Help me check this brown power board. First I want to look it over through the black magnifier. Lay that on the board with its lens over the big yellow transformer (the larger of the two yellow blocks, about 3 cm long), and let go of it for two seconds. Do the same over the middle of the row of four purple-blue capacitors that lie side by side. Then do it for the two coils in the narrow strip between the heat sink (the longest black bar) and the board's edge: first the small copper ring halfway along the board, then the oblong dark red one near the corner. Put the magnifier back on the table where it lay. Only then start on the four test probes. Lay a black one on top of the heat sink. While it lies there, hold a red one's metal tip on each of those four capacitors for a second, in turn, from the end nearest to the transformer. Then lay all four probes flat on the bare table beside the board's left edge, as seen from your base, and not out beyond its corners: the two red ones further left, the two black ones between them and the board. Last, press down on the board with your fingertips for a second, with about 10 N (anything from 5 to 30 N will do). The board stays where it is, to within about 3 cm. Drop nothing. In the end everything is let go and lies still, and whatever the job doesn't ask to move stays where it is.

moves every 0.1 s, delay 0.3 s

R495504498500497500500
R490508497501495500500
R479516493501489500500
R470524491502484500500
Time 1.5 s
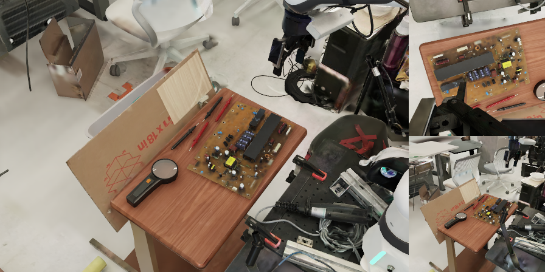C552 R553703463495598483428484433088e618603377

R470525492502484500500
R468529492502483500500
R467530492503482501500
R468528493503482501500
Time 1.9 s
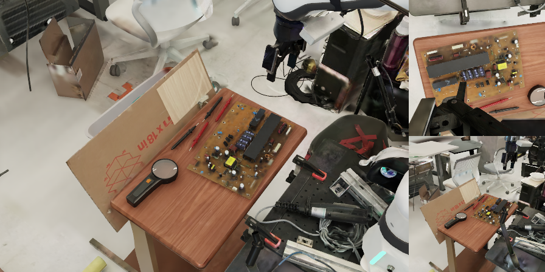C552 R547707460497598483435485426088e616603379

R467528492503482501500
R466529491503481501500
R468527493502482501500
R466527493502481501500
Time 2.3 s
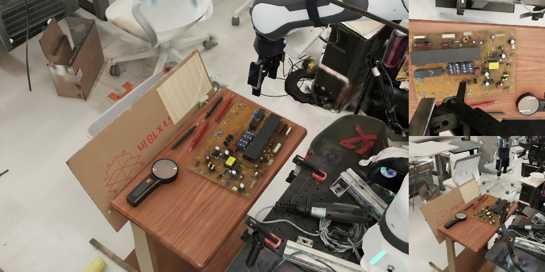C552 R537715457500599484448487416088e610604382

R464528494503480501500
R465525496503481501500
R463526496503481501500
R463527496503480501500
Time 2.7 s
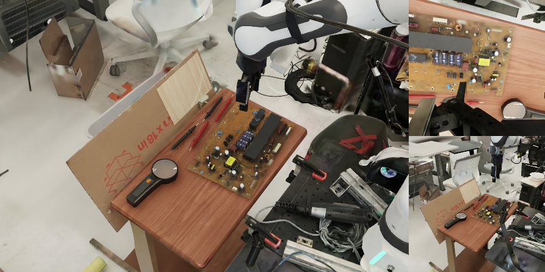C552 R528723453503599486464488408088e603605386

R465526498503481501500
R463527497503481501500
R462528497503480501500
R463527498503481501500
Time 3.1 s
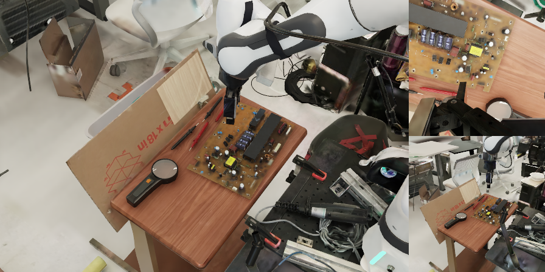C552 R518731449504599488481489402088e596608389

R462528497503480501500
R461528497503480501500
R463527497503481501500
R461528497503481502500
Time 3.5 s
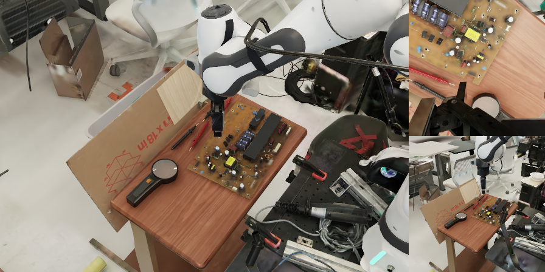C552 R508739446505599491499491400088e588611392

R460529496503480502500
R462527497502481502500
R461528496502480502500
R459529496502480502500
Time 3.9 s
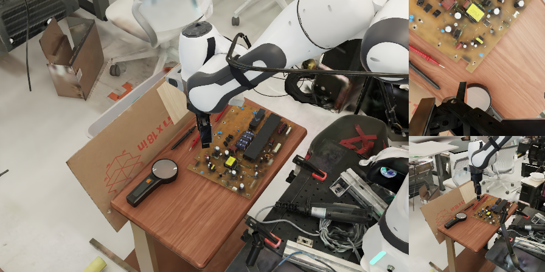C552 R498747442505600494517493402088e580616395

R461527497502481502500
R460529496502481502500
R458530496502480502500
R460528496502481502500
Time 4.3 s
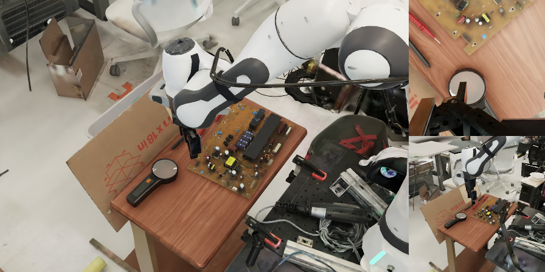C552 R488755439505600495535494407088e572621398

R459529495502480503500
R459529495502481503500
R461527496502482503500
R470521499502486502500
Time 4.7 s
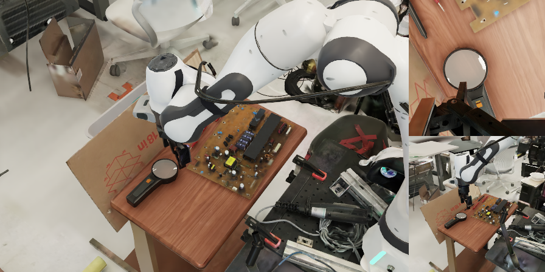C552 R477763436504600497551495414088e564629400

R473518500501488502500
R476515501501489502500
R477513501501490502500
R480512501501491502500
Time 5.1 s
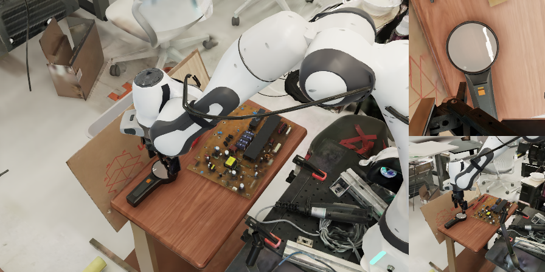C552 R469770433503600499564497423088e558636401

R482510501501492502500
R485509501501493502500
R488507501501494501500
R489506501501494501500
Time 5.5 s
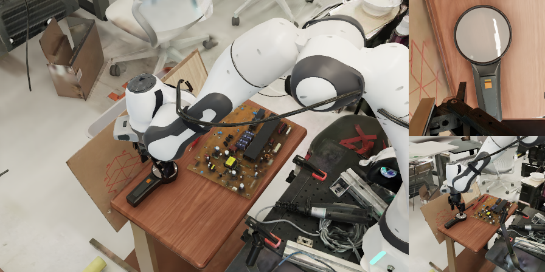C552 R464773432502600499570498428088e555640402

R488506501501494501500
R488507501501494501500
R490506501501495501500
R492505501501496501500
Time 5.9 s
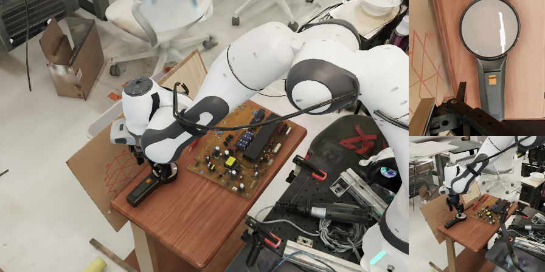C552 R461775432501600499573498431088e554642403

R494504502501497501500
R495502502501497501500
R495501502
R495501502
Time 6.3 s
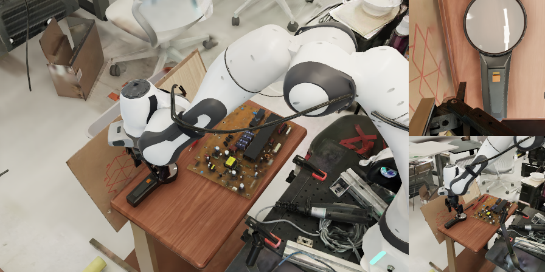C552 R460776431501600499575499433088e553644403

R496502502
R497502501
R499502501
hold
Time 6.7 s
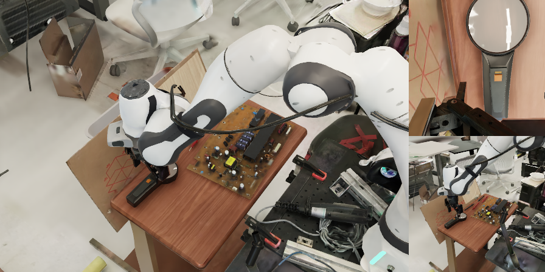C552 R459776432501600500576499435088e553644403

hold
hold
hold
R500505500500500500483
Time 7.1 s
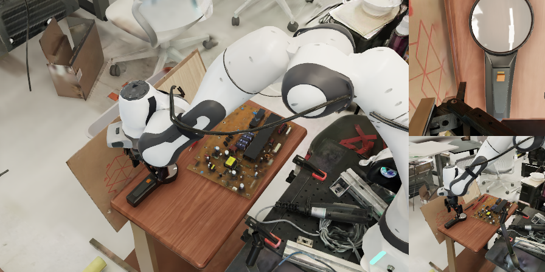C552 R458777432500600500576500435088e552645403

R500511499500500500483
R500519499500500500486
R500523499
R499522500
R499519501
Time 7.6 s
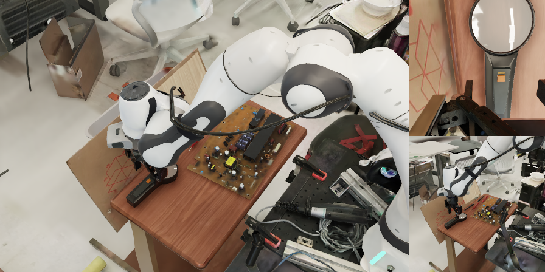C552 R458778432500600500576500436073e552646403

R498515501
R498512502
R499510502
R499510502
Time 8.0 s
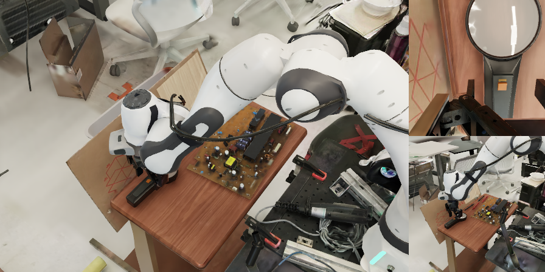C552 R459785431500600499577500436071e550649404

R500510502
R500510502
R500507502
R500505503
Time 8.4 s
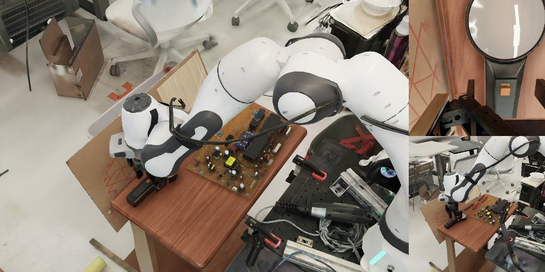C552 R458788431500600499577500436071e549652405

R500502503
R500501503
R500500503
R501501502
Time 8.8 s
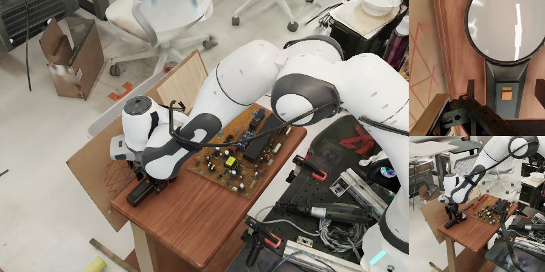C552 R458790431500600499577500436071e549653405

R501501502
hold
hold
hold
hold
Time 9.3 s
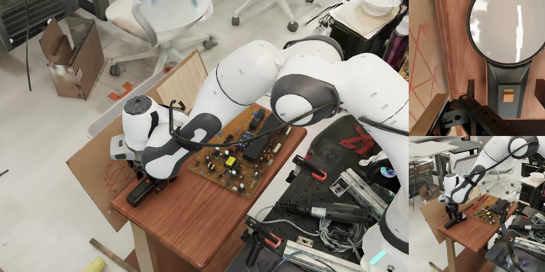C552 R458790432500600499577500436071e549653405

hold
hold
hold
R500500500500501500460
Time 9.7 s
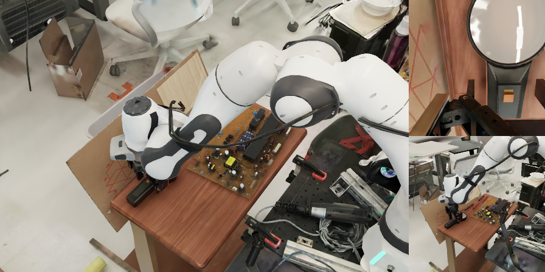C552 R458790432500600500577500436071e549653404

R500500500500501500460
R500500500500501500460
R500500500500500500460
R500500500500500500460
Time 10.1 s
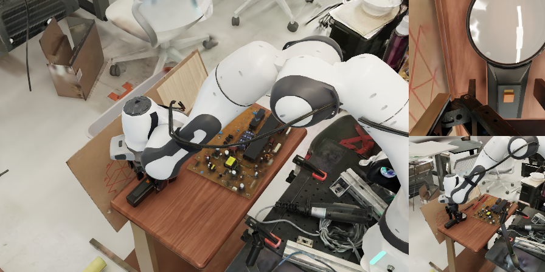C552 R458790432500600500576500435064e549653404

R500500500500500500460
R500500500500500500460
R500500500500500500460
hold
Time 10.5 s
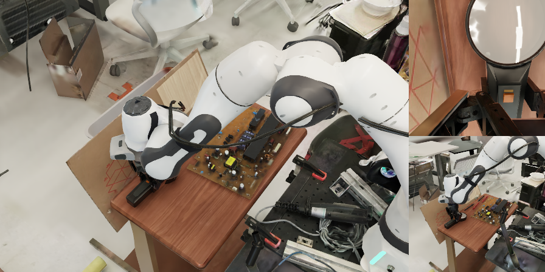C552 R458790432500600500576500435044e549653404

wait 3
R500492500
R500484500
R500464500
R501446499
R509444500499507499490
R521449500498514498490
R532466499497521497490
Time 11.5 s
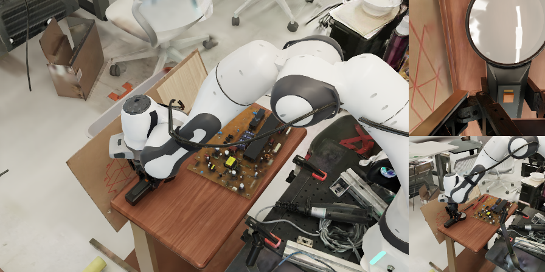C552 R457788432499600501576501435044e549652404

R540480500497525497490
R543488501497527497490
R542491501497528498490
R538490501498528499490
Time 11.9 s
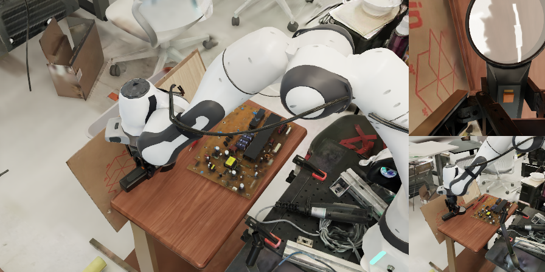C552 R457776435498600502566503425044e552645403

R536488501498529500490
R535487501499529500490
R535487500499529500490
R535487500498529500490
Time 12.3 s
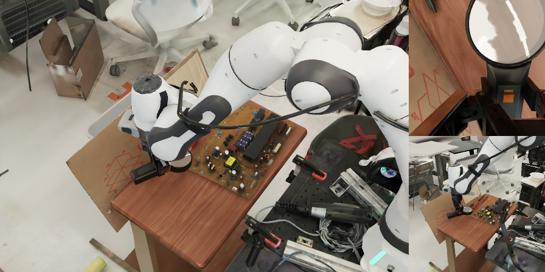C552 R466777438500600501543501410044e555641402

R535488499498529501490
R535488500498529501490
R535488500499529501490
R535488499498529501490
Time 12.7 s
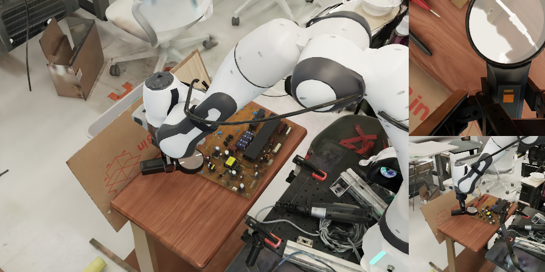C552 R474776441501600501515501401044e557637401

R534488499498529501490
R534488499498529501490
R534489499498529501490
R533489499498529501490
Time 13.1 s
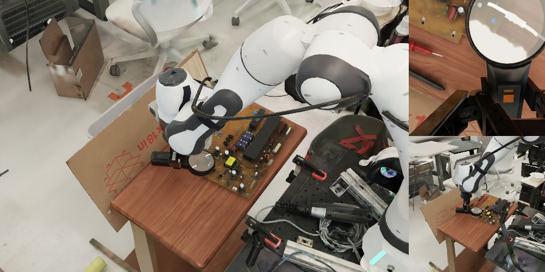C552 R481776445501600501485501401044e559634400

R533489498498529501490
R533489498498529501490
R533489498498529501490
R533489498498529501490
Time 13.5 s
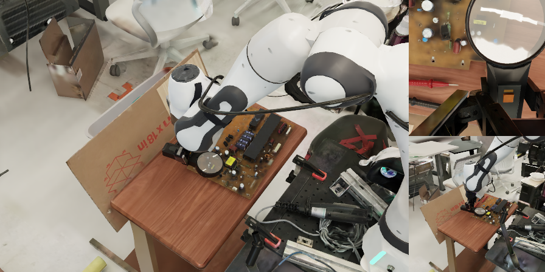C552 R489776448501600501457501410044e560632399

R532489498498529501490
R532490497498529501490
R531490497498529501490
R531490497498529501490
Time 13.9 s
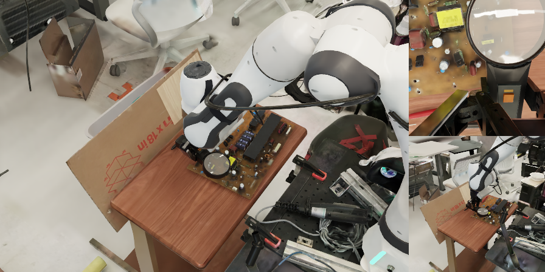C552 R496776451501600502433502426044e562630398

R531490497498529501490
R531490497498529502490
R531490497498529502490
R531490496498529502490
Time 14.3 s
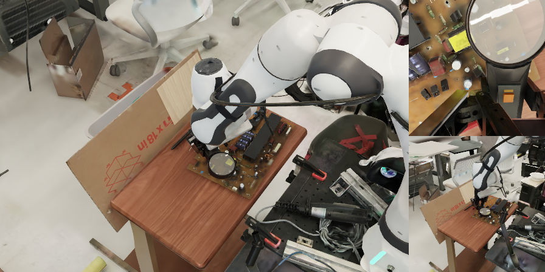C552 R504776454502600502414502448044e563628397

R530490496498529502490
R530491496498529502490
R529491496498529502490
R529491496498529502490
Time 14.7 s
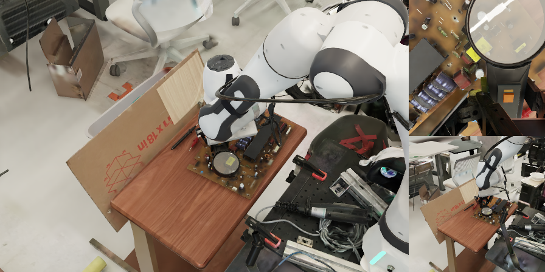C552 R511776457502600502403502476044e565627396

R529491496498529502490
R528491495497529502490
R527491495497527503490
R520491492497520503490
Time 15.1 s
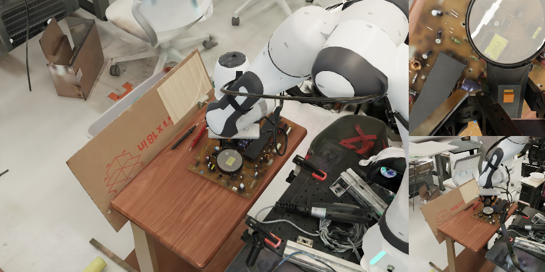C552 R519775460502600502400502505044e566625396

R518491491498518503490
R515492490498516503490
R514492490498515502490
R514492490497514502490
